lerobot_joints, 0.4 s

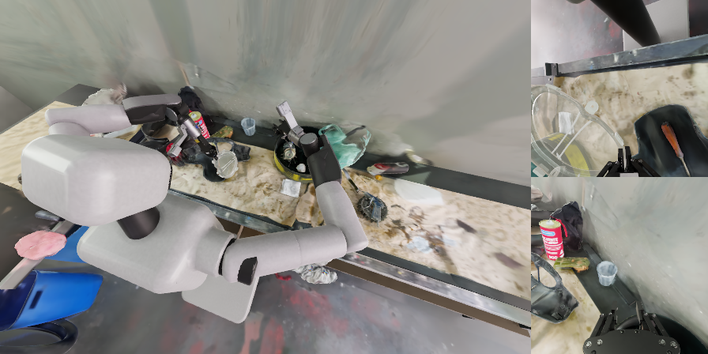R joints 76 61 -75 -90 62 16 22, 606 -151 303, 68 65 -35, 73 -63 24, 28. L joints -112 48 121 -92 -4 -55 -45, 393 104 190, -11 -49 -86, 1 87 -49, 2. Camera -21 -293 850, 50 16 -85, 31 -95 0
{"right_j1.pos": 75.7, "right_j2.pos": 61.2, "right_j3.pos": -74.9, "right_j4.pos": -90.2, "right_j5.pos": 61.8, "right_j6.pos": 16.2, "right_j7.pos": 21.6, "right_grip.pos": 40, "left_j1.pos": -111.9, "left_j2.pos": 47.5, "left_j3.pos": 120.5, "left_j4.pos": -92.2, "left_j5.pos": -4.2, "left_j6.pos": -55.0, "left_j7.pos": -44.5, "left_grip.pos": 4}

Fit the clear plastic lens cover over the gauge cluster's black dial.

{"right_j1.pos": 61.4, "right_j2.pos": 63.0, "right_j3.pos": -58.6, "right_j4.pos": -98.5, "right_j5.pos": 44.2, "right_j6.pos": -8.5, "right_j7.pos": 31.9, "right_grip.pos": 39, "left_j1.pos": -111.9, "left_j2.pos": 47.5, "left_j3.pos": 120.5, "left_j4.pos": -92.2, "left_j5.pos": -4.2, "left_j6.pos": -55.0, "left_j7.pos": -44.5, "left_grip.pos": 0}
